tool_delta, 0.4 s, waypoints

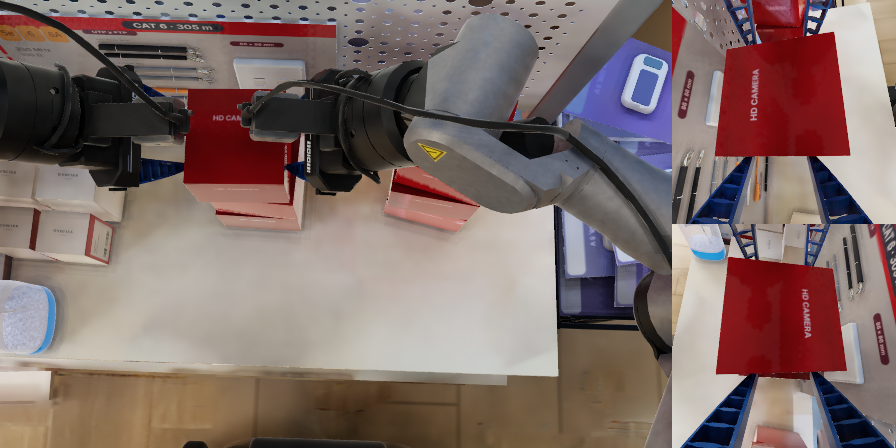R -47 737 239, -56 82 14, 0 -17 99, 51. L -172 739 241, 62 78 13, 0 17 -99, 51. Camera 994, 0 98 19, 100 0 0

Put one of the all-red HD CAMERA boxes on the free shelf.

R511483495500508500499 L515517497500497501499
